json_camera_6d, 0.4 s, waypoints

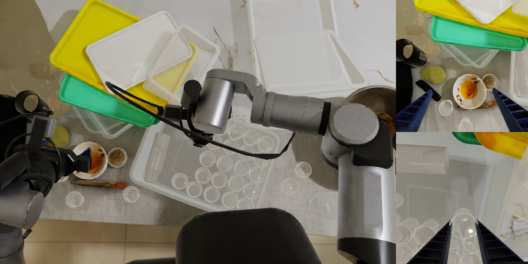R 7 -8 1038, -17 20 96, 17 -96 23, 41. L -316 34 912, 9 -35 93, 98 18 -3, 103. Camera 1068, 0 -23 -97
{"right": {"position": [0.007, -0.008, 1.038], "rotation": [-0.970, -0.204, -0.134, 0.170, -0.958, 0.229], "gripper": 0.041}, "left": {"position": [-0.316, 0.034, 0.912], "rotation": [0.154, -0.919, -0.363, 0.984, 0.177, -0.031], "gripper": 0.103}}

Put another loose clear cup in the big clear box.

{"right": {"position": [0.008, -0.001, 1.063], "rotation": [-0.971, -0.199, -0.132, 0.165, -0.958, 0.233], "gripper": 0.054}, "left": {"position": [-0.316, 0.034, 0.912], "rotation": [0.154, -0.919, -0.363, 0.984, 0.177, -0.031], "gripper": 0.103}}
